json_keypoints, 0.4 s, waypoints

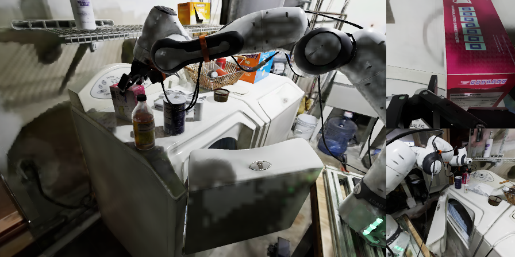R 896 27 116, 50 1 -87, -2 100 0, 83. Camera 355 615 427, 34 -78 -52, -90 -43 7
{"arm": {"points": [836.8, 25.5, 220.6, 897.7, -24.4, 116.4, 895.2, 78.6, 116.5]}}

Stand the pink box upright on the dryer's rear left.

{"arm": {"points": [808.7, 24.7, 277.4, 869.2, -24.9, 172.8, 866.0, 77.9, 172.8]}}
